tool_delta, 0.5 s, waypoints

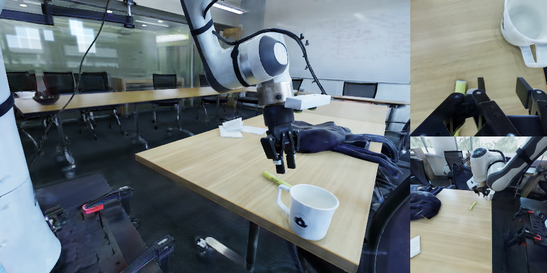R 221 246 507, 20 95 -24, -80 2 -60, 45. Camera 345, 1 31 95, 100 -3 0

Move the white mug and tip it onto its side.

R497560480503535492501
